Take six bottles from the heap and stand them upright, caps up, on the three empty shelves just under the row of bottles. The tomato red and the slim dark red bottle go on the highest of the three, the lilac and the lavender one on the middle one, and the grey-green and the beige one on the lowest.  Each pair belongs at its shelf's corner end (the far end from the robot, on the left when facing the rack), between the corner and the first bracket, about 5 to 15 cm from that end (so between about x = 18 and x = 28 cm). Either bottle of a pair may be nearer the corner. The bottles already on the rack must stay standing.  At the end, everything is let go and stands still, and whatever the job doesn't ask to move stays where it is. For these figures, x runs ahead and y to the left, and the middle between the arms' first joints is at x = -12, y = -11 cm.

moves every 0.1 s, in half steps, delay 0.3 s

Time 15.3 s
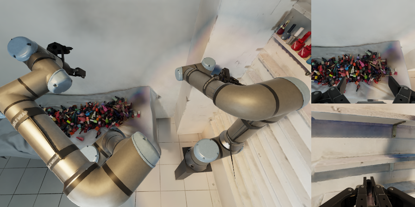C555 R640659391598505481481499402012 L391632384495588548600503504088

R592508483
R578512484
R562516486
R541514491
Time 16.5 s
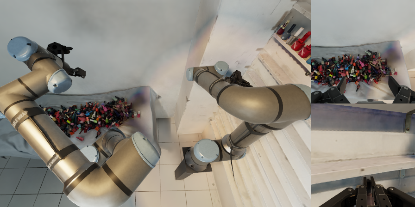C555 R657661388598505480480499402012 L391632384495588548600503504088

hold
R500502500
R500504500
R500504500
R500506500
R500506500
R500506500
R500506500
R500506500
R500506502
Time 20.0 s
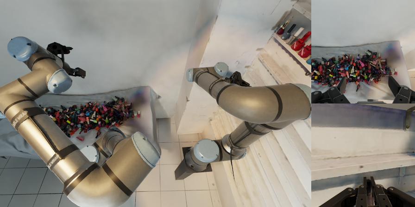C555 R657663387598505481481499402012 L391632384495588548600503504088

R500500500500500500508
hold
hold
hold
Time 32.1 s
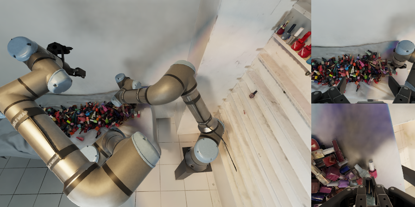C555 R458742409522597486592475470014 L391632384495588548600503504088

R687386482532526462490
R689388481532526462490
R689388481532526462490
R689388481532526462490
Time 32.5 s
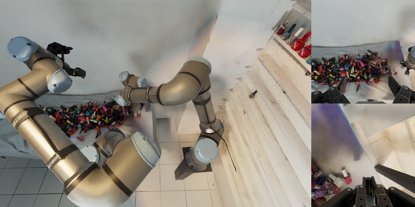C555 R479728407535593495584466457014 L391632384495588548600503504088

R691386481532526462490
R691386483532526462490
R691386483532526462490
R691386483532526460490
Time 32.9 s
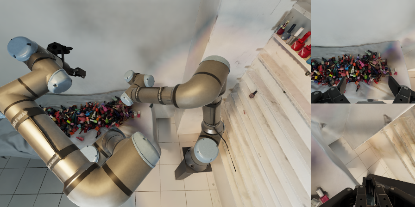C555 R501715405550587502572460444014 L391632384495588548600503504088

R691388483532526460490
R691388483532526460490
R691392483532526460490
R693396484532526462490
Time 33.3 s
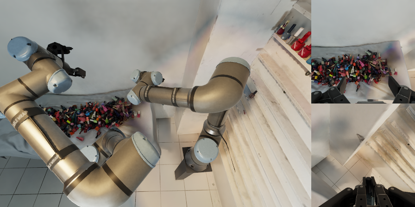C555 R524701403564577507559458431014 L391632384495588548600503504088

R694400486532526462490
R696406488532526460490
R699412491532528460490
R701416493534528459490
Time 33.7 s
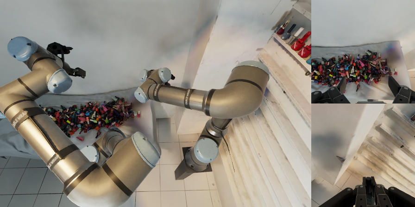C555 R547688401576564509544459420014 L391632384495588548600503504088

R704422494534528459490
R704426496534528459490
R707434499533528457490
R710440501533528457490
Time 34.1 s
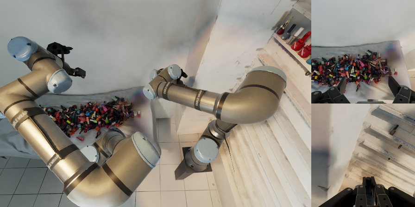C555 R570677400587549508528465410014 L391632384495588548600503504088

R710444503533528457490
R712448504533528457490
R712452504533528457490
R713454506533528457490
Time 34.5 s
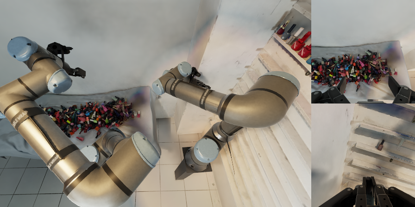C555 R595669400594533503511476404014 L391632384495588548600503504088

R702458505530526462490
R694464503527522467490
R676476498521516475490
R663484493514512482490
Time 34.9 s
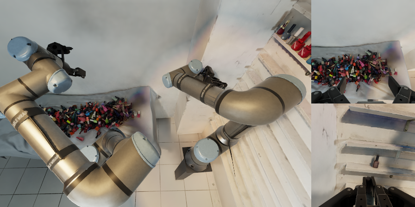C555 R620663401599516495496489401014 L391632384495588548600503504088

R648494491507508488490
R637500487504504493490
R608508487
R586516488
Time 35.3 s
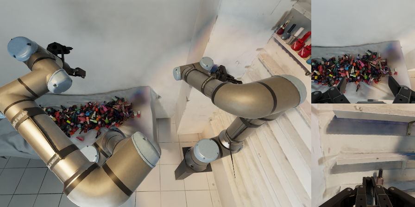C555 R641660401599506489489498401014 L391632384495588548600503504088

R555516491
R534514494
R518510498
R510506498
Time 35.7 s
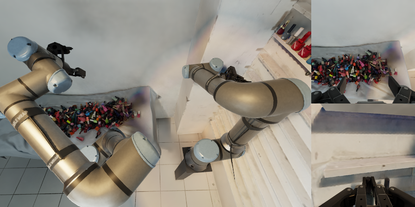C555 R654661399599505488488500401014 L391632384495588548600503504088

R504504499
hold
hold
hold
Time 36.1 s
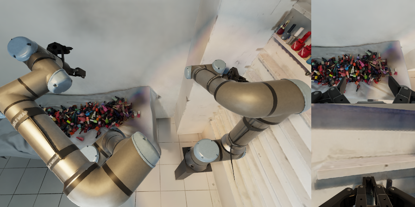C555 R656662399599505488488500401014 L391632384495588548600503504088

hold
hold
hold
hold
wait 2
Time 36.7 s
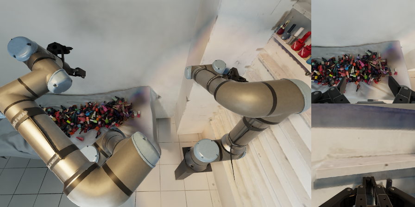C555 R656662399599505488488499401014 L391632384495588548600503504088

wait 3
R502502500
R502504500
R502506500
R501508498
R500510498
R500510498
R500510500
R500510500
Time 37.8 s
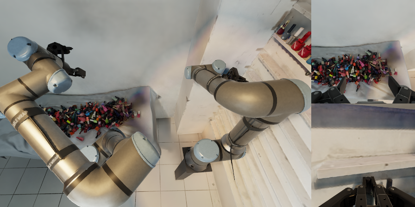C555 R656663399599505488488500401014 L391632384495588548600503504088

R500510500
R500510498
R500510498
R500510498
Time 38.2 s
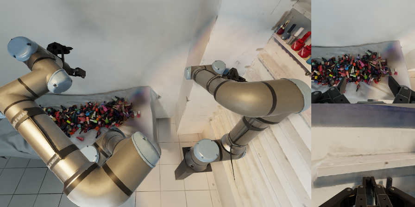C555 R656663399599505488488500401014 L391632384495588548600503504088

R500510500
R500510500
R500510500
R500510500
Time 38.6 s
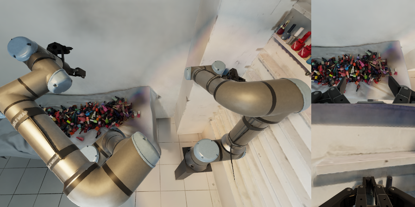C555 R656664399599505488488500401014 L391632384495588548600503504088

R500510498
R500500500
hold
R500498500
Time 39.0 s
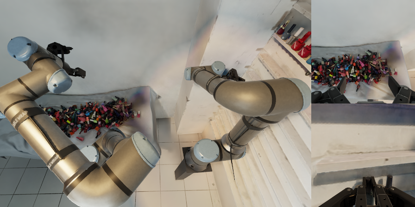C555 R656665399599505488488500401014 L391632384495588548600503504088

R500496500
hold
hold
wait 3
R500500500502500500514
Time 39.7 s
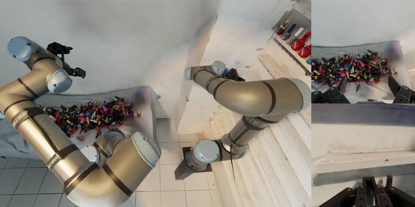C555 R656664399599505488488499401014 L391632384495588548600503504088

R500500500502500500512
R500500500502500500512
R500500500500500500512
R500500500500500500510
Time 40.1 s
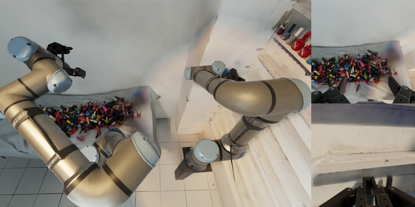C555 R656664399599505488488500401014 L391632384495588548600503504088

hold
hold
hold
hold
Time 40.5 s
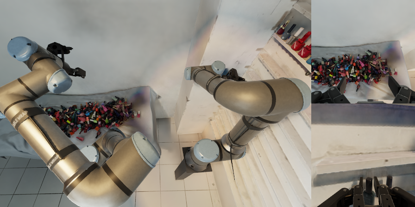C555 R656664399599505488488500401026 L391632384495588548600503504088

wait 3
R482500502
R464498504
R424498507499498502500
R390500511
R352510507492490508512
R325520506485484514512
R307532499478476519512
R298542495473470525512
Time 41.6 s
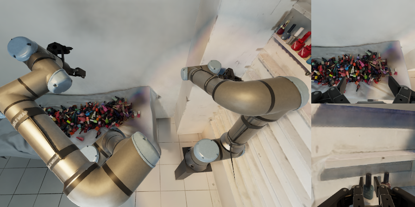C555 R646664400599505489489499401026 L391632384495588548600503504088

R293548492469466528500
R291552491468464530500
R291556491466464530500
R291556491466464530500
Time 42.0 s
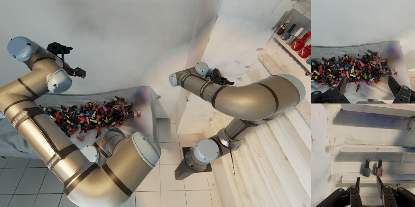C555 R623668401599513498499490401038 L391632384495588548600503504088

R291560495466464530500
R292560497466466530500
R293564501467466528500
R294564504467466528500
